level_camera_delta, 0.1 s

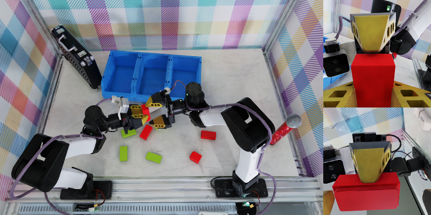R -60 765 410, -96 2 -26, 10 96 -28, 95. L -82 757 408, 96 0 26, 25 -26 -93, 31. Camera 950, -2 87 50, 100 2 0

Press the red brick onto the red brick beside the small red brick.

R491490499503500501500 L500500500500500500469
